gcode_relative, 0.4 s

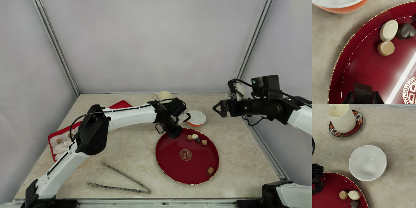R 323 -294 237, 69 37 -62, 34 -92 -17, 90. L 327 -102 57, 26 -39 -88, -83 -56 0, 22. Camera -166 0 666, 77 0 -64, 0 -100 -1

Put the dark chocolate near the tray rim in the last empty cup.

T2 G91 G1 X-10.3 Y65.1 Z27.5 A-0.3 B0.1 C12.5 S18.0
